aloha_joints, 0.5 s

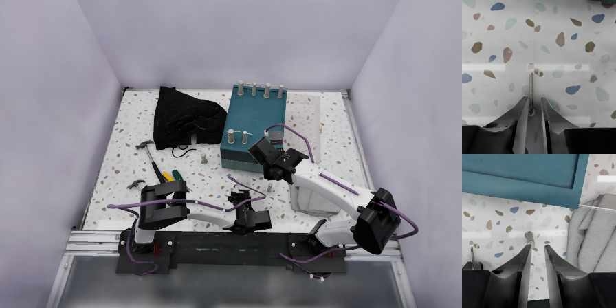R joints 47 76 59 -50 29 37, 233 -152 138, 59 -9 -80, 1 -99 13, 17. L joints -84 112 63 -31 -53 -80, 155 -33 19, 80 -1 -59, 1 -100 2, 13. Camera -184 -15 979, 50 2 -87, 2 -100 -1
[-1.460, 1.959, 1.104, -0.548, -0.933, -1.389, 0.15, 0.813, 1.326, 1.031, -0.877, 0.512, 0.650, 0.20]

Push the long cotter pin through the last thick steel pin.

[-1.450, 1.893, 1.088, -0.571, -0.904, -1.352, 0.00, 0.813, 1.326, 1.031, -0.877, 0.512, 0.650, 0.21]
